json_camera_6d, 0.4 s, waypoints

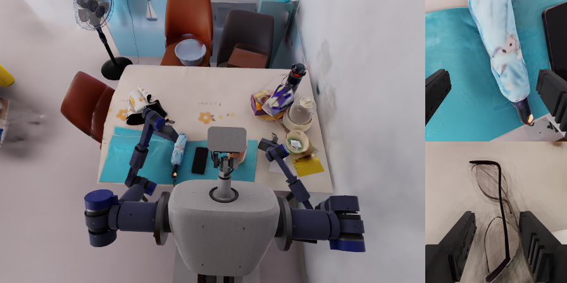R 371 10 1433, 31 -24 92, 90 38 -20, 30. L -236 -13 1285, 18 38 91, 89 33 -31, 61. Camera 1286, 0 -48 -88
{"right": {"position": [0.371, 0.010, 1.433], "rotation": [0.303, -0.892, -0.335, 0.903, 0.381, -0.199], "gripper": 0.030}, "left": {"position": [-0.236, -0.013, 1.285], "rotation": [0.423, -0.861, 0.282, 0.889, 0.334, -0.314], "gripper": 0.061}}

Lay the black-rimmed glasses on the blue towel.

{"right": {"position": [0.372, 0.005, 1.422], "rotation": [0.305, -0.894, -0.329, 0.902, 0.382, -0.200], "gripper": 0.024}, "left": {"position": [-0.236, -0.013, 1.285], "rotation": [0.423, -0.861, 0.283, 0.889, 0.334, -0.314], "gripper": 0.060}}
